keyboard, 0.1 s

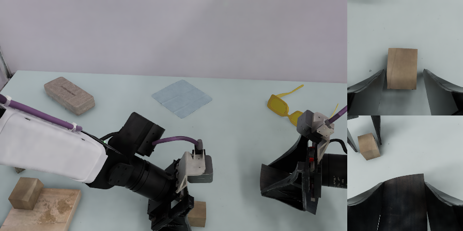R 196 480 355, -89 30 35, 38 3 93, 61. L 33 543 315, 80 60 -5, -2 -6 -100, 61. Camera 565, 1 67 75, 100 -1 0

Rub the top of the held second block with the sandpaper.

R> d3 w1 x18
